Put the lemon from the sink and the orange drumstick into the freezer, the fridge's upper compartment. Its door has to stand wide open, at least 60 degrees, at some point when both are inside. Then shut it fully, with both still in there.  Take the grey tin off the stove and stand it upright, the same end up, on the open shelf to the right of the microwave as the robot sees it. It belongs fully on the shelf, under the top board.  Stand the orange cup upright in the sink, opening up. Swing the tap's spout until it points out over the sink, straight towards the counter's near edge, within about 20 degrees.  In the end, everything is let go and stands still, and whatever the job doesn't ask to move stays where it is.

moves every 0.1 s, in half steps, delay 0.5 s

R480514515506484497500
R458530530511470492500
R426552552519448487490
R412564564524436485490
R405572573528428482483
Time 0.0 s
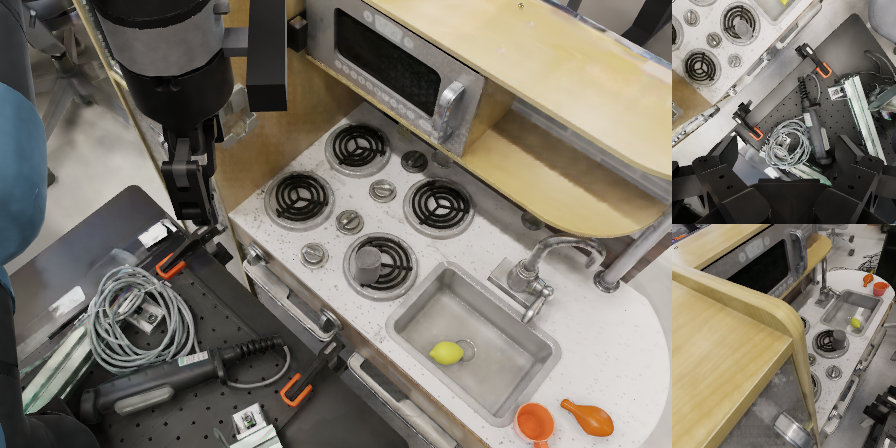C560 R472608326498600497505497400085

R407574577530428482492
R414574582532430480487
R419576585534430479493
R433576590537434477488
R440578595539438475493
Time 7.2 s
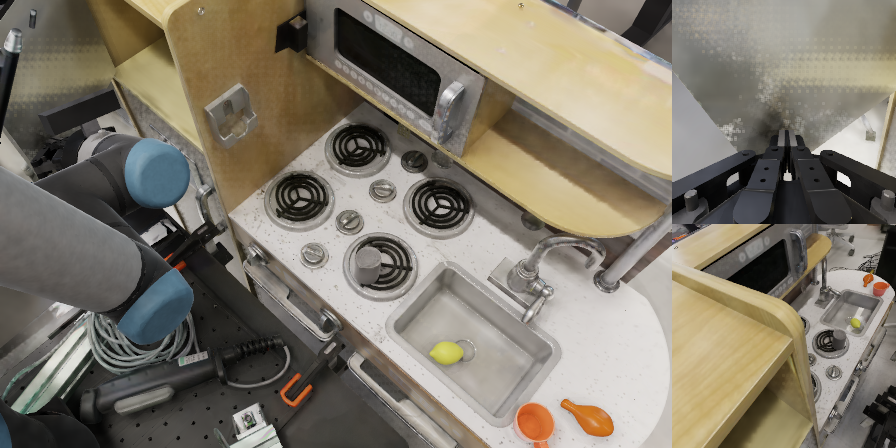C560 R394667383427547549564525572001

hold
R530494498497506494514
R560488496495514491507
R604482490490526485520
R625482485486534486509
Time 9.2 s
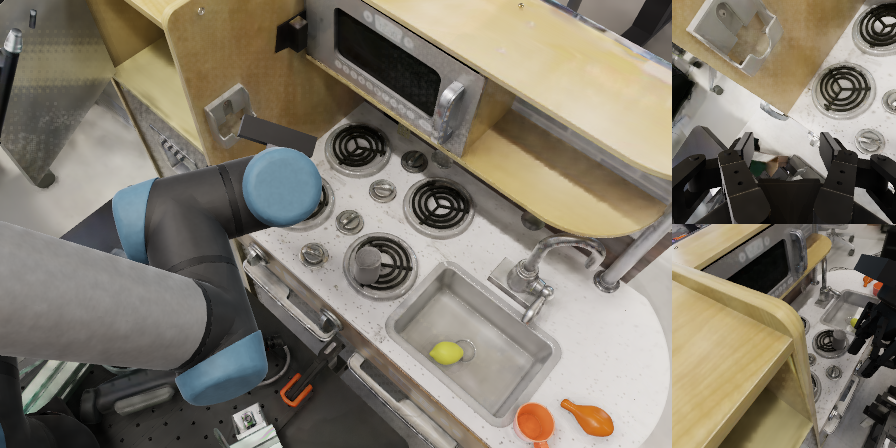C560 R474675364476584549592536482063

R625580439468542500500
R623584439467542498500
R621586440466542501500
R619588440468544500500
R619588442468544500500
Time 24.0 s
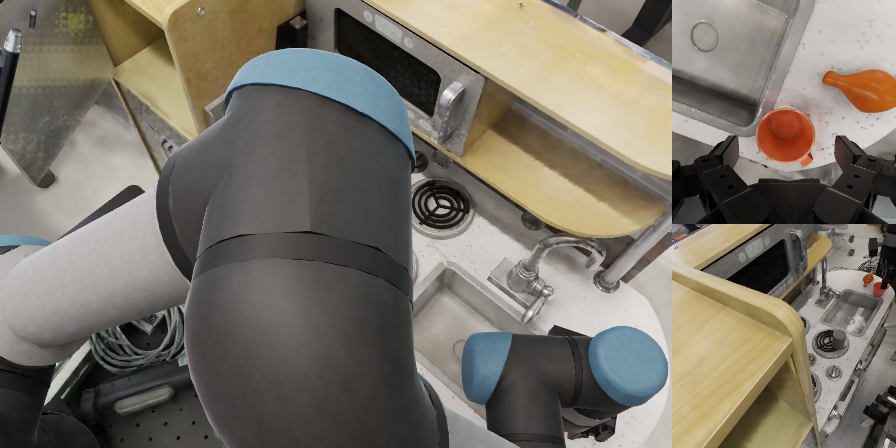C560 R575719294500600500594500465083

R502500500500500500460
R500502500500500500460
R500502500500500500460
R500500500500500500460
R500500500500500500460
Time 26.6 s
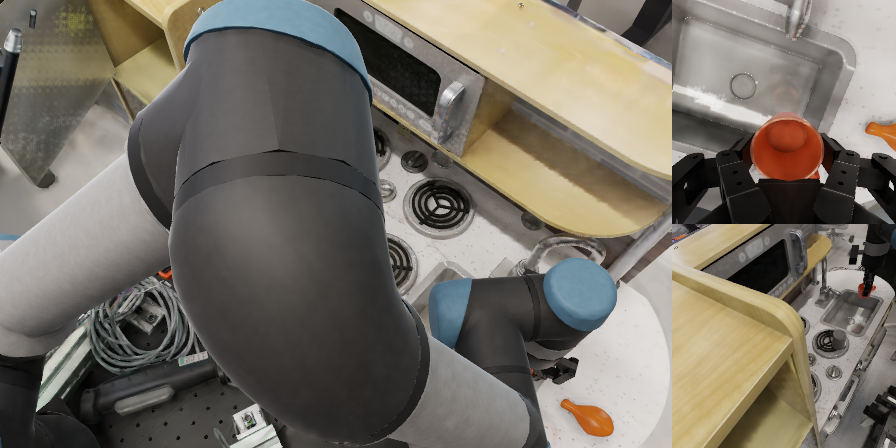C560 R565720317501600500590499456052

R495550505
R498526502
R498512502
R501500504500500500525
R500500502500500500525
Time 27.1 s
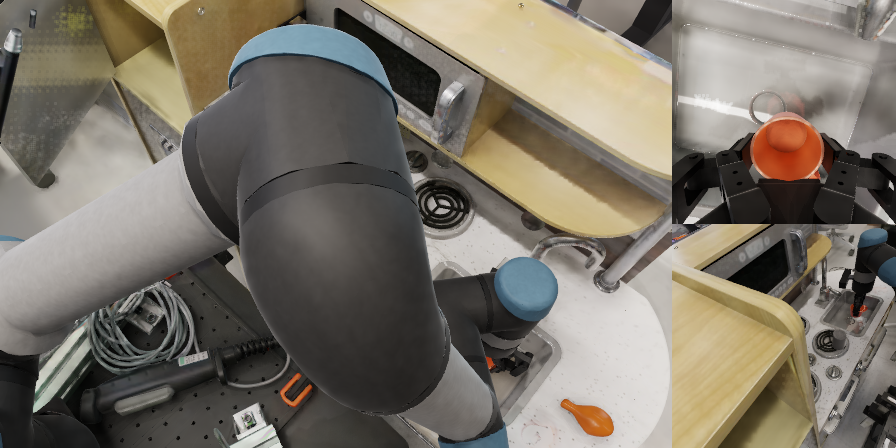C560 R558737323500600500586500449052

R498500502500500500525
R498502500500500500520
R498502500500500500508
hold
hold
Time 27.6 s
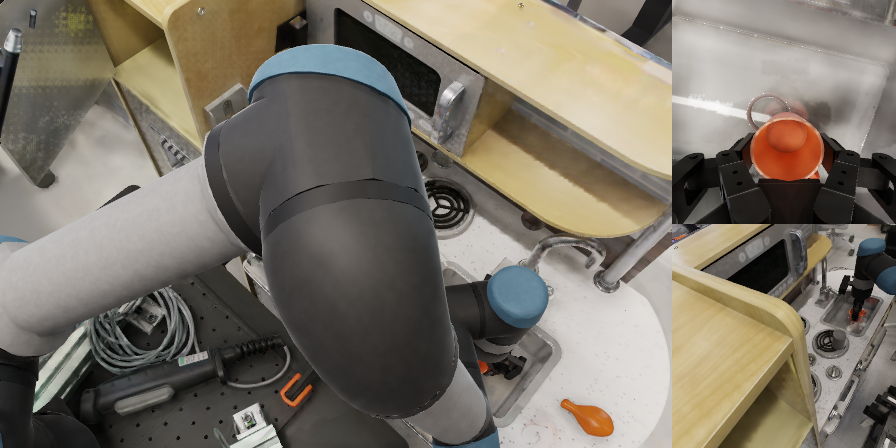C560 R558740323500600500586500449058

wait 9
R500470500
R500440500
R509408495500490500500
R519400489502480500500
R535410477506456501500
R546428468510442501500
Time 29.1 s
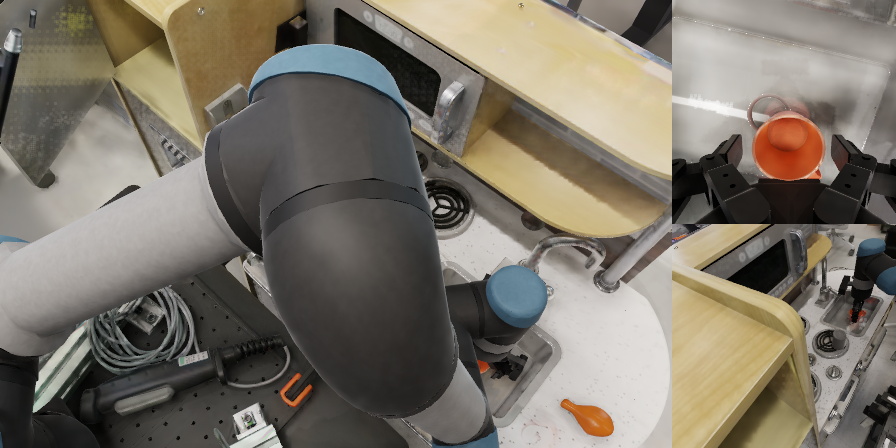C560 R558740323500600500586500449077

R563442455510428501500
R570444450510424501500
R583448445506422501500
R589450444502422502500
R599454440500422500494
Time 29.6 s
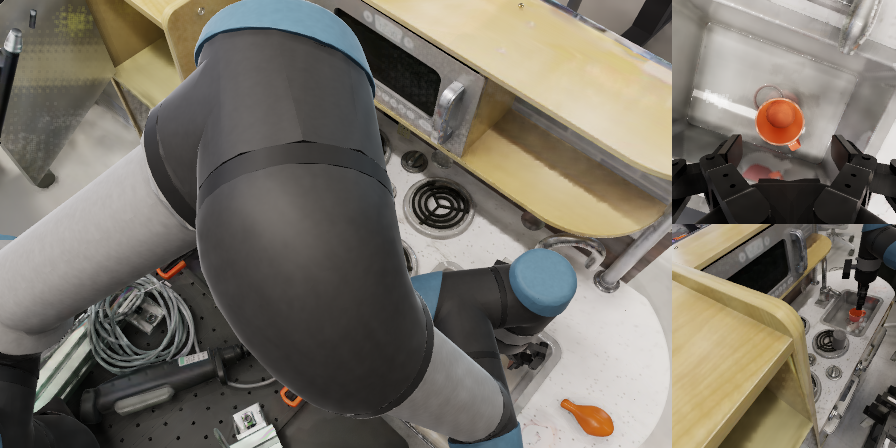C560 R562722320498600503595502470077

R597462441498422500494
R599468440498422500494
R597474443498422500500
R579480453498438500500
R560486464498454500500
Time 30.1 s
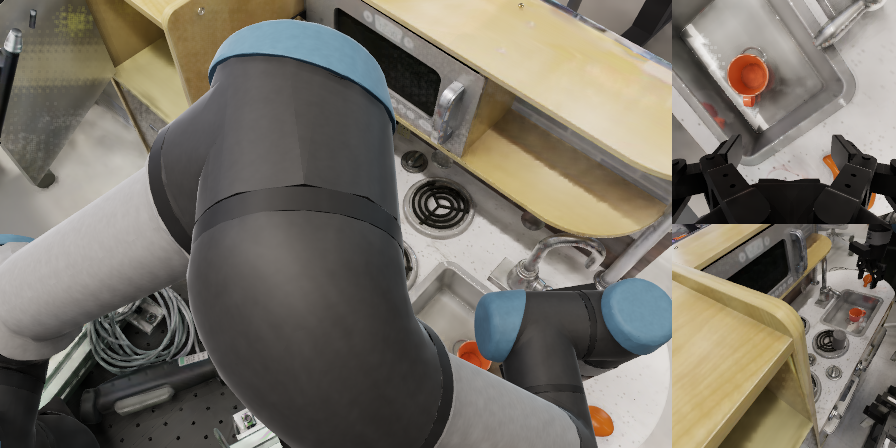C560 R580712308494600505595505530077

R530492480498478500500
R515496488500490500500
hold
hold
hold
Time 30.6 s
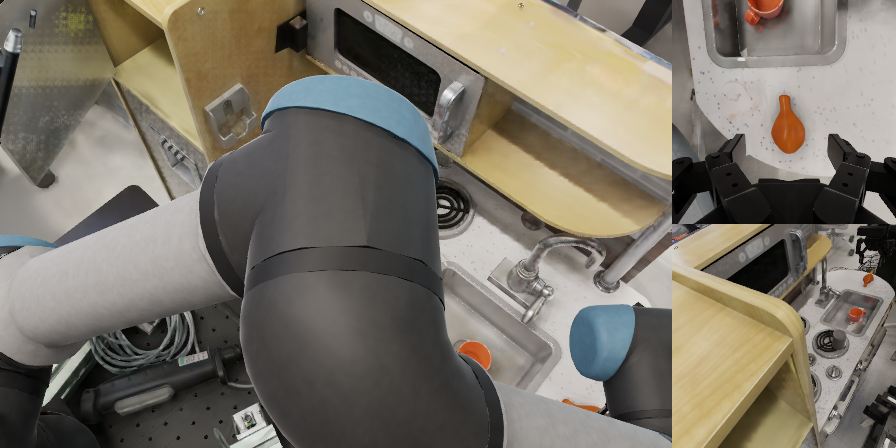C560 R599706298492600500567505574072

hold
R500522498
R498546500
R496566501
R494570501
R494566501
R494560501
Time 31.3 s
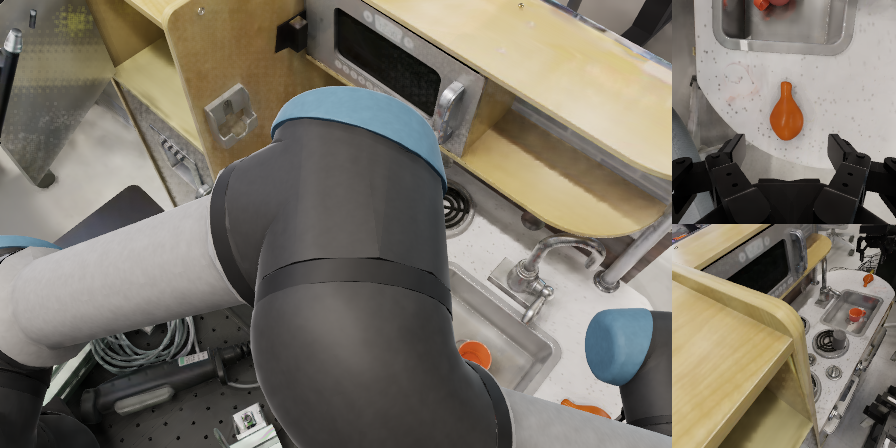C560 R600707296492600500563505577072

R496548501
R496542501
R500524500500500500460
R500512500500500500460
R502502502500500500460
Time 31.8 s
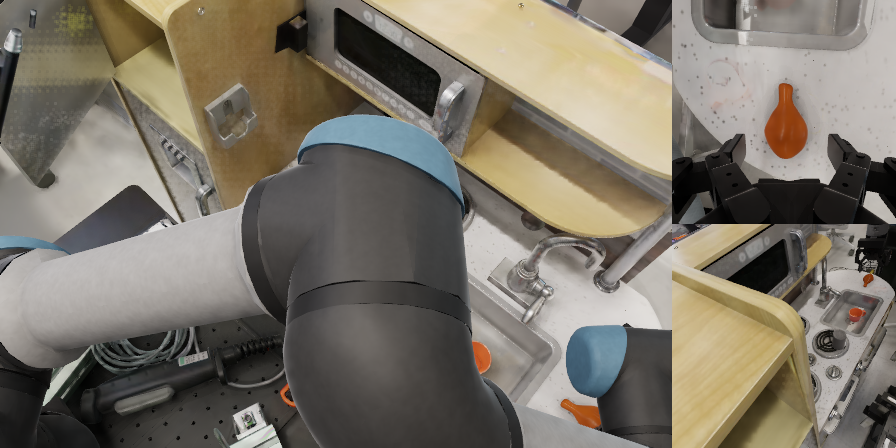C560 R600720296492600500563505577072

R500502500500500500460
R500502500500500500460
R498502500500500500460
R498502500500500500460
hold
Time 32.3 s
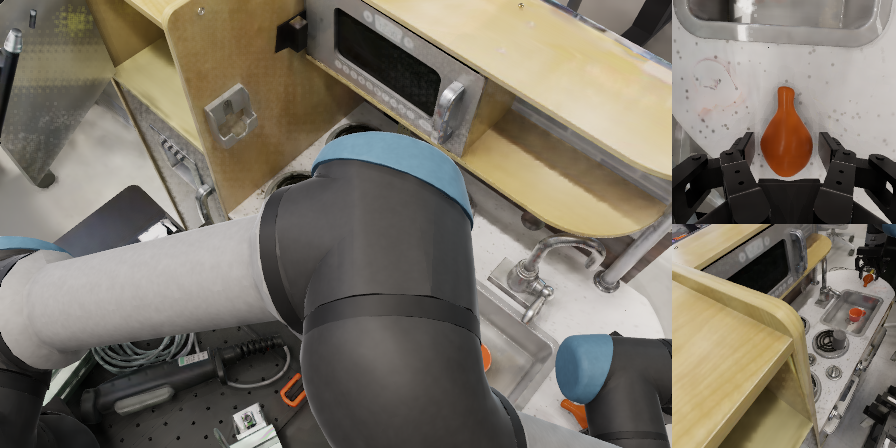C560 R599726296492600500563505577043

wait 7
R498470502
R500440502
R485404508500502502490
R472390516502504502490
R432398535506508503490
R406412551510510503490
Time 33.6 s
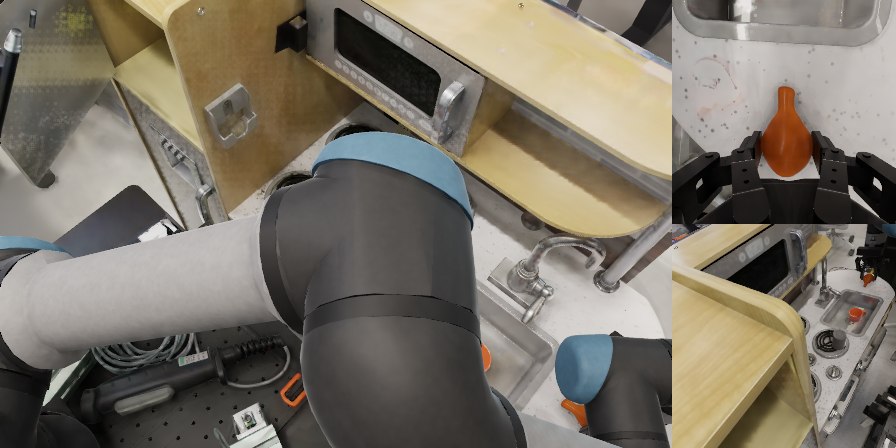C560 R599726296492600500563505577043

R377426563514512502490
R373428565514514502490
R370430568514514502490
R370430568515514504490
R368430568514512502490
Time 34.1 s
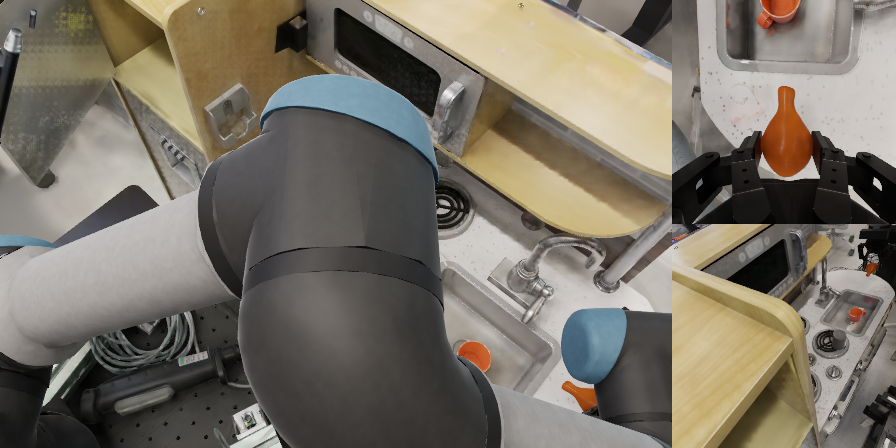C560 R588706301489599503566505575043

R368432566514514502490
R366436568514514502490
R364438569517514504490
R364442569517514504490
R364444567517514504490
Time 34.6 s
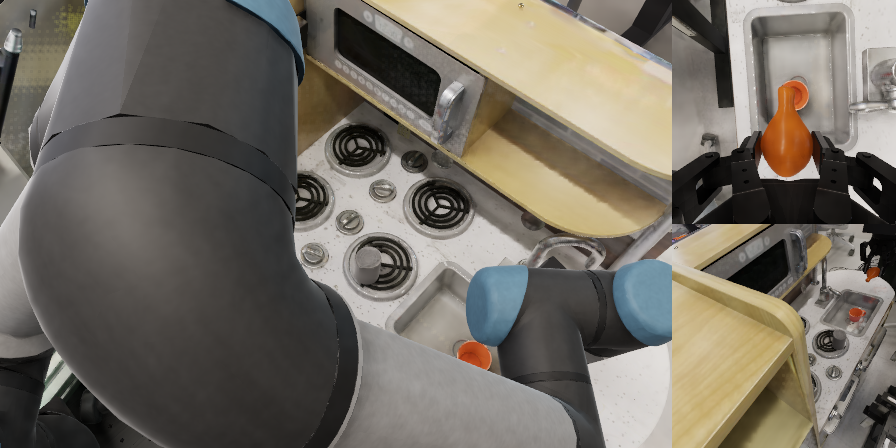C560 R561693314487598515573500568043

R362450567517514504490
R360454567517514504490
R358458567517514504490
R358460567517514506490
R355464566517512506490
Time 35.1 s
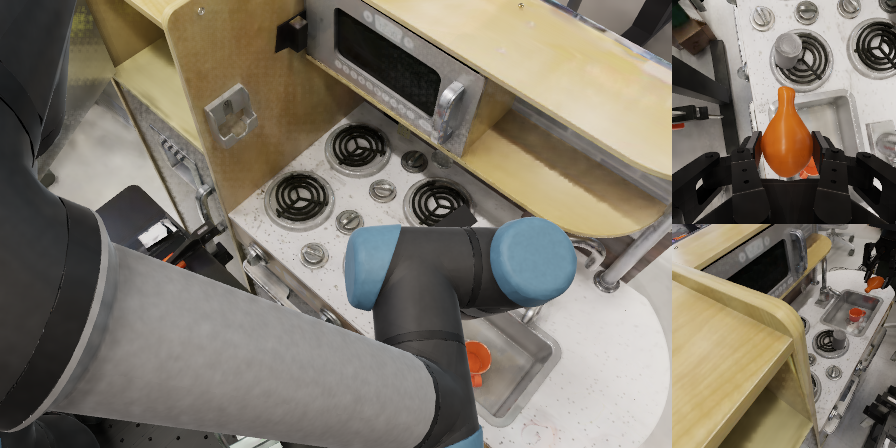C560 R527679330486595529581494558043

R355468566517512506490
R353474566519514504490
R356476568519514506490
R356480570519514506490
R356480572519512508490
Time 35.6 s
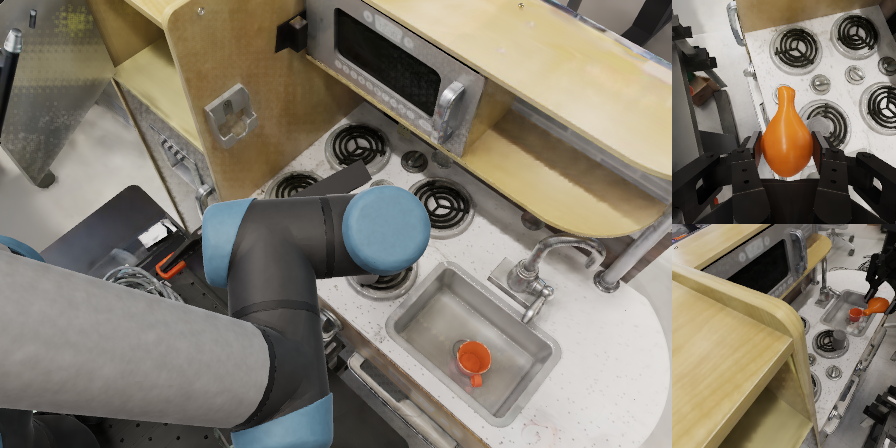C560 R498671343485590542587492549043

R357484578519512508490
R362486583519510510490
R367494592518508512490
R370498598518508514490
R379506609518506518490
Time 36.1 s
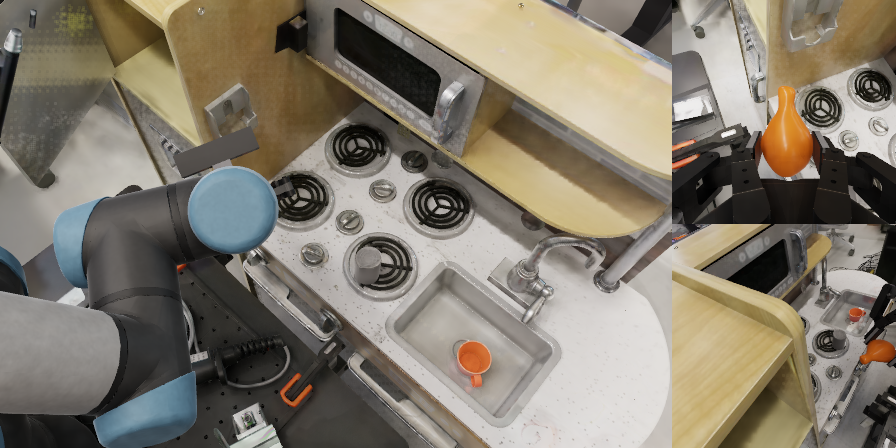C560 R462666360487581557593490536043

R386510616518504518490
R406518629517500520490
R419522636517500520490
R451526634515510518490
R471526629512520515490
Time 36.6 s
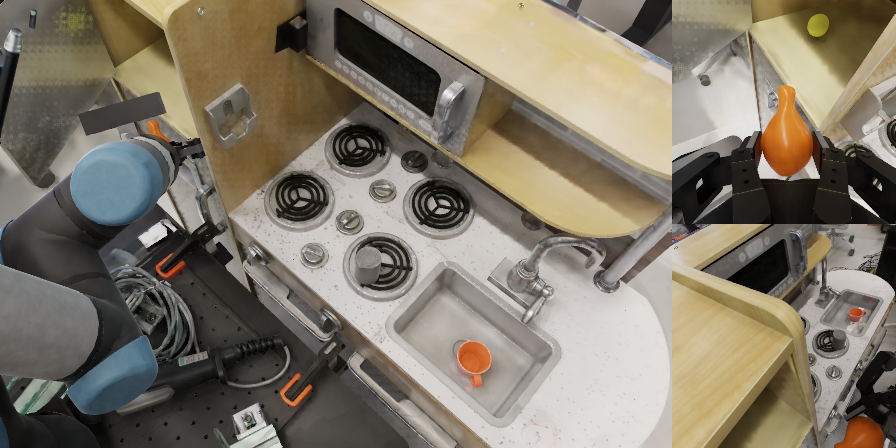C560 R432665381484571569596494528043

R515522601505536507490
R545518579500544502490
R577512548493554495490
R587510535491554493490
R582512523491548493490
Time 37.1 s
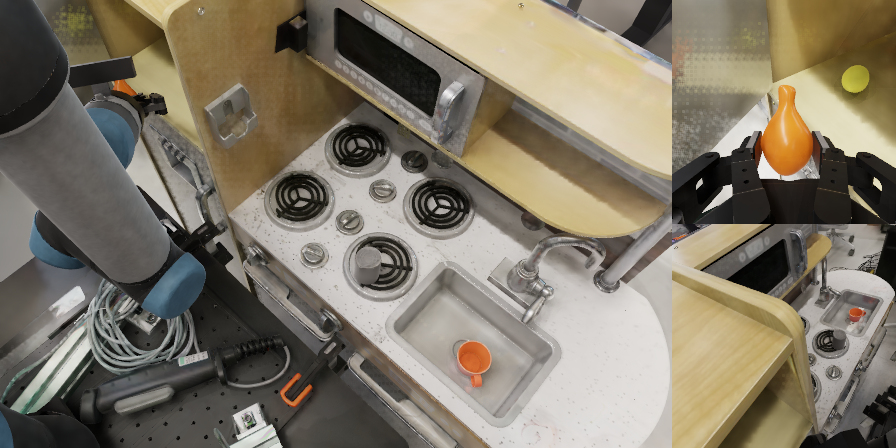C560 R417670411480559578597504522043

R572514525495540495490
R544520524497526496490
R527524525498514498490
R508516515
R503506508
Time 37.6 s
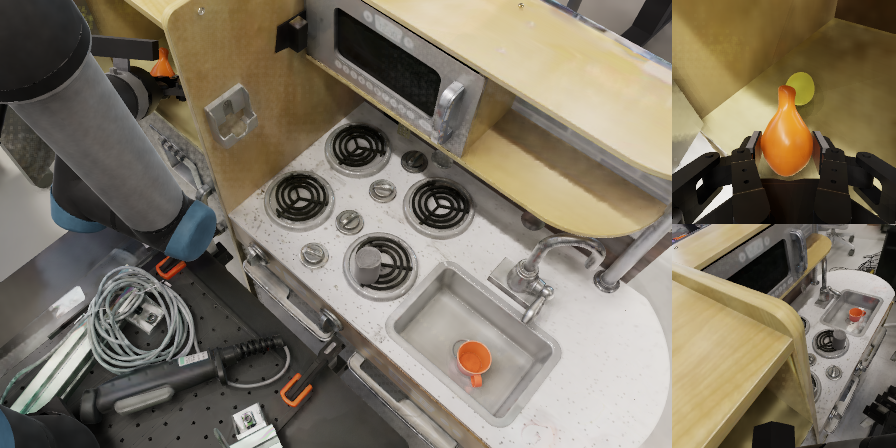C560 R433674423512562577599502484043

R498500500500500500525
R498498502500500500525
R498498502500500500525
R498498502500500500520
R498498500502500500507
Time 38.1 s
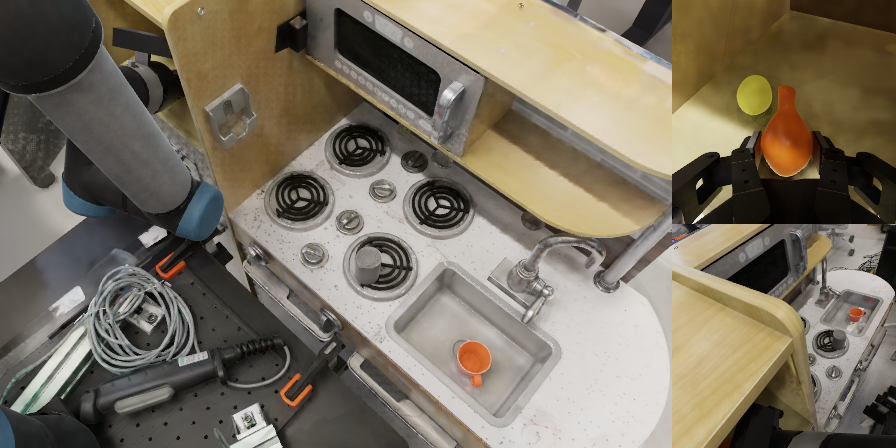C560 R439678426522563574596500472043

hold
hold
hold
hold
hold
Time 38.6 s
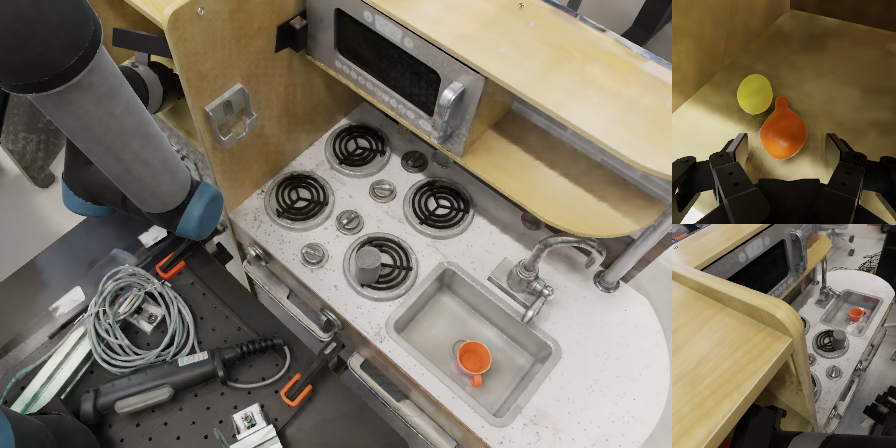C560 R439678427522563574596500472068

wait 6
R474492489498482498500
R449486479497464496500
R416476457497440494500
R404470442497428494500
R405470410498424500507
R415472390499426506507
R432484368500436516514
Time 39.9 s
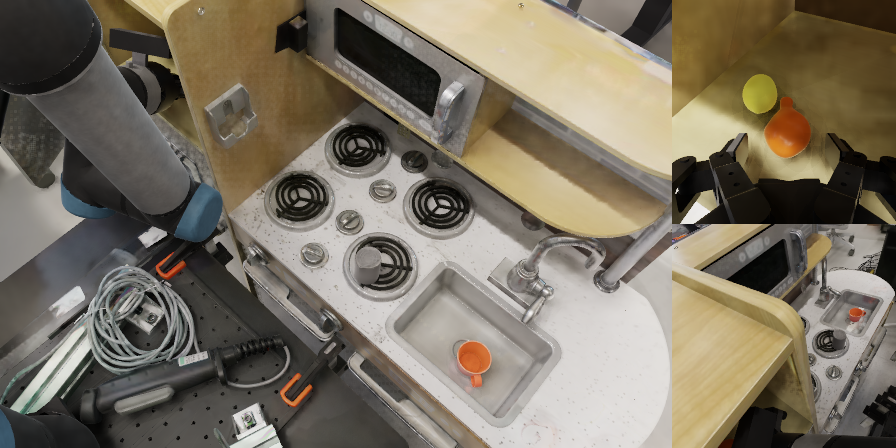C560 R434677425515563576598499482067

R443488360499442522508
R450496367497450527510
R450496384498456529500
R447504402498460531500
R443506409496464533500
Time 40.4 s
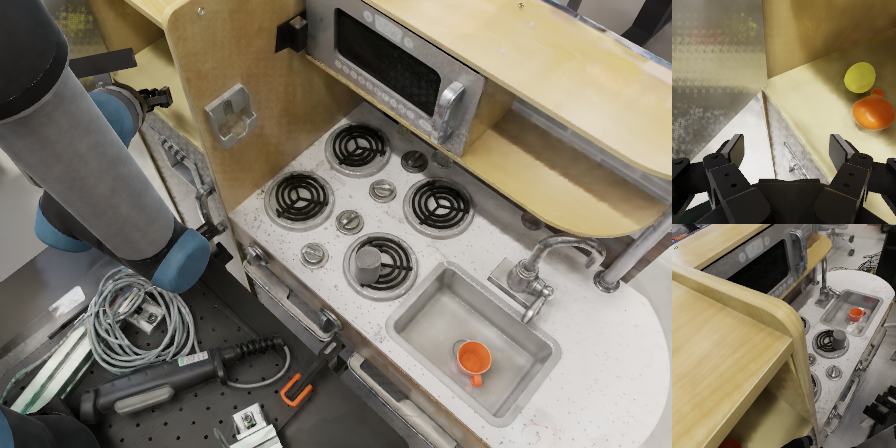C560 R414672404470564571593502537074

R440518431494478529500
R439528450489492526500
R452538488487514512500
R472526504490516503500
R483524520492524497500
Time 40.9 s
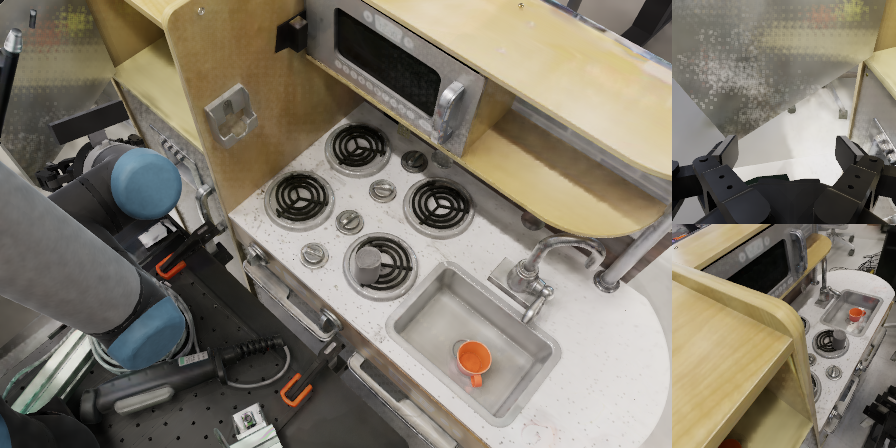C560 R402673379436556554573522564084

R488516516494518499500
R479524525493522495500
R487514520495514495500
R478522529493522491500
R480518533496522486500
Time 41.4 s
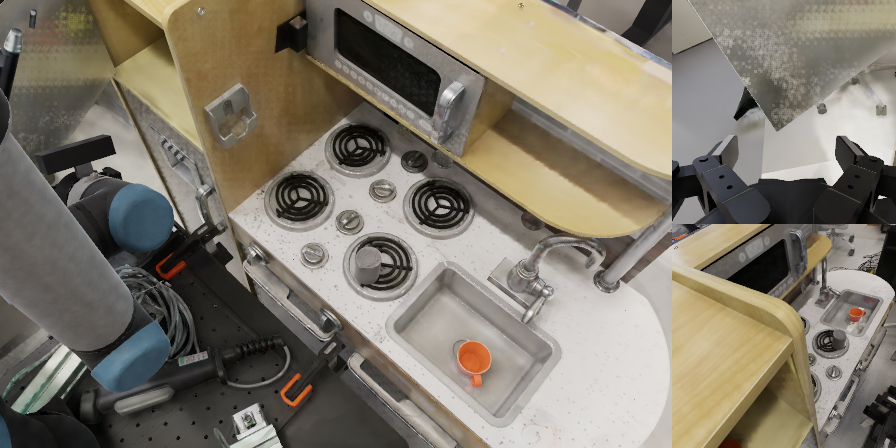C560 R392679373430551550570535562084

R475520542496524482500
R488510528499512490500
R496504513499506496500
hold
hold
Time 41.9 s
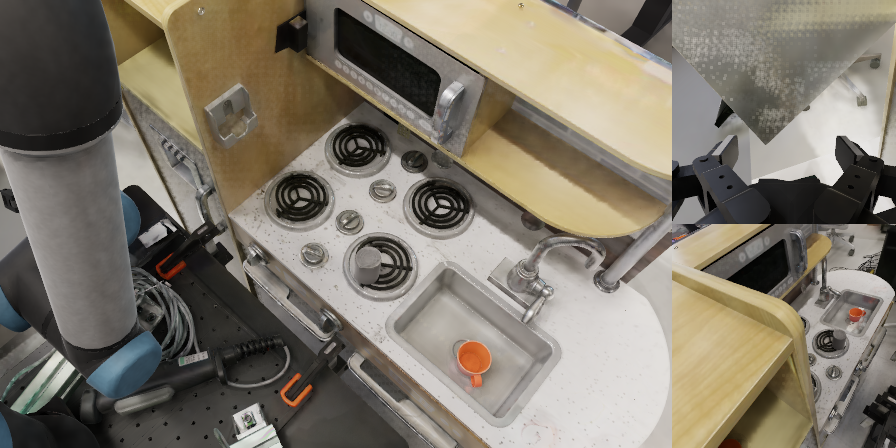C560 R388683378441557558580534549084

hold
hold
R517498494
R535498489499502496500
R554492483497504492500
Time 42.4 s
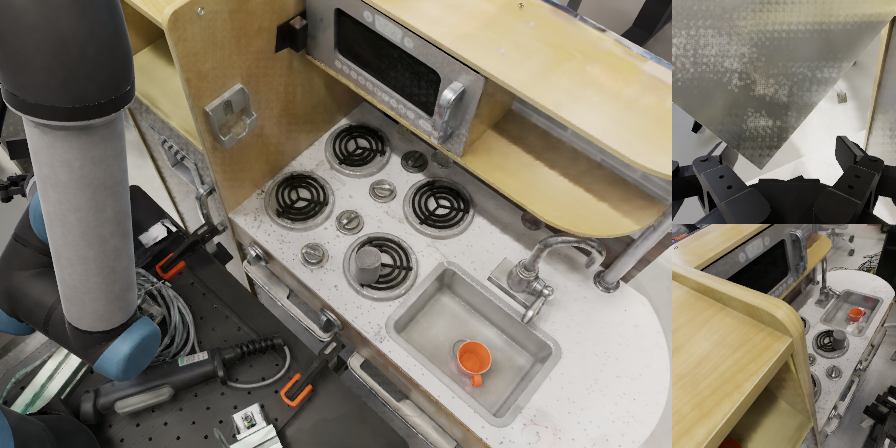C560 R386685382450560562586529542084

R560488480496508486500
R568484479496510484500
R572486480496510484500
R583486485494512487500
R589486486494514487500
R594486496497518490500
